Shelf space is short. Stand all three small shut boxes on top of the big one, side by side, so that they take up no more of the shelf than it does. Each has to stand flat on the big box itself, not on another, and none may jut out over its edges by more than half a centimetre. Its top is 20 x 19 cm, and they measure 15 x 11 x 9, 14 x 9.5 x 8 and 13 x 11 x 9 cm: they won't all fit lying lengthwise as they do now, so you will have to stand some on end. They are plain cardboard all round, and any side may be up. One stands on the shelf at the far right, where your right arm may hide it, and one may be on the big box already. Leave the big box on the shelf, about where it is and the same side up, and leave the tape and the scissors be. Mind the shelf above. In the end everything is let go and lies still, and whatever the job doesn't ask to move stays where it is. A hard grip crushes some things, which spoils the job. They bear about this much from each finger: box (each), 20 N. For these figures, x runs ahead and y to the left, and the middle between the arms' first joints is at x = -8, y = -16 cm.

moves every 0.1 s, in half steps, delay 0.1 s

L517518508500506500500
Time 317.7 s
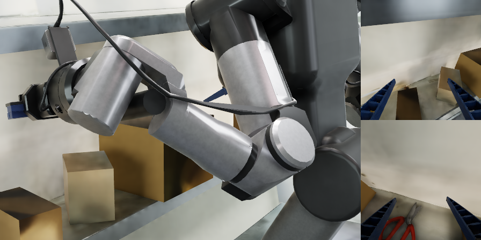C513 R521578652421555526532501595101e616567590 L440550487446527580583501556101e533560447

L533536518501510501500
L552558527506514500500e550498517
L563572535506518500500e558492514
L556584540504518496500
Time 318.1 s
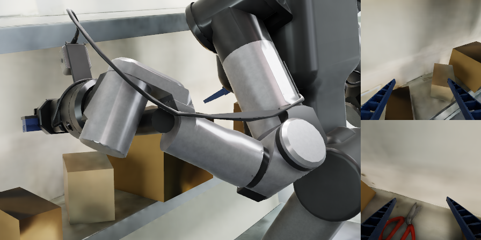C513 R521578652421555526532501595101e616567590 L448559492453525585588503548101e538561451

L545586546503520497500
L528586552504518498500
L516586556504518498500e497504503
L508576552504516498500e490494488
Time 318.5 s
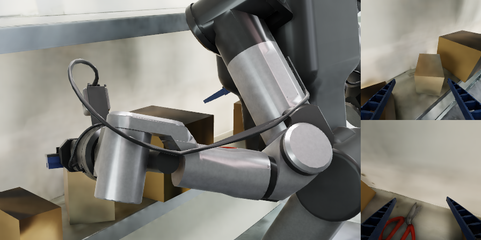C513 R521578652421555526532501595101e616567590 L456577501465524591593502536101e541564456

L508570544503512497500
L504548531501508499500
L501530523501506499500e488494483
L499516510e495488479
